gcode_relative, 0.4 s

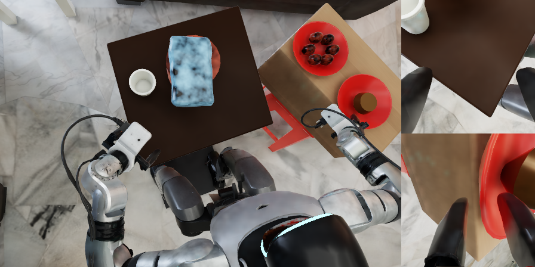R 118 -429 742, 27 -61 -74, 33 -67 67, 26. L 261 166 858, 29 -55 -78, -86 -50 4, 78. Camera 206 142 1615, 3 -15 -99, -34 -93 13

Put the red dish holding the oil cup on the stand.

T1 G91 G1 X0.6 Y-0.4 Z0.4 A-0.3 B-0.2 C0.0 S0.0
T2 G91 G1 X-17.0 Y0.9 Z4.0 A0.3 B-0.1 C-3.5 S78.0
